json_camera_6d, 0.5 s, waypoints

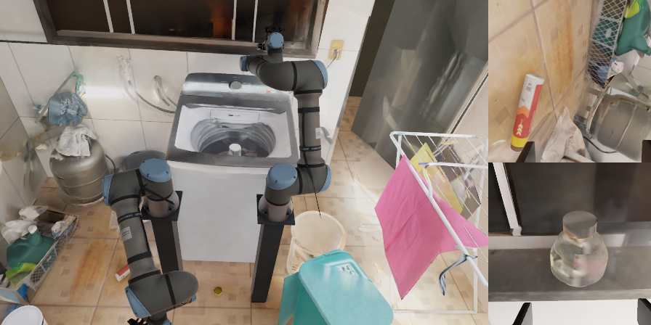R 144 -656 1912, -3 -20 98, 100 4 4, 87. L -571 696 1716, -69 -18 71, -44 -67 -60, 87. Camera 1996, 6 -73 -68
{"right": {"position": [0.144, -0.656, 1.912], "rotation": [0.045, -0.980, -0.194, 0.999, 0.038, 0.038], "gripper": 0.087}, "left": {"position": [-0.571, 0.696, 1.716], "rotation": [-0.583, 0.717, -0.381, -0.436, -0.672, -0.598], "gripper": 0.087}}

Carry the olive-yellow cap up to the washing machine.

{"right": {"position": [0.144, -0.656, 1.912], "rotation": [0.045, -0.980, -0.193, 0.999, 0.038, 0.038], "gripper": 0.088}, "left": {"position": [-0.364, 0.833, 1.777], "rotation": [-0.089, 0.836, -0.541, -0.753, -0.412, -0.512], "gripper": 0.087}}
